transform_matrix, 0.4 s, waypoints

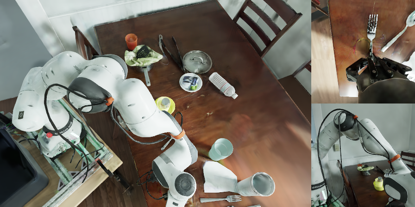R 178 -594 13, 1 0 -100, 95 -32 1, 13. Camera 47 -571 1066, 33 32 -89, 71 -70 2
matrix: 0.324 0.946 0.008 0.178 0.946 -0.324 0.005 -0.594 0.007 0.005 -1.000 0.013; gripper: 0.013

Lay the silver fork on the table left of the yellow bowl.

matrix: 0.414 0.910 -0.001 0.188 0.910 -0.414 0.001 -0.534 0.001 -0.002 -1.000 0.062; gripper: 0.000
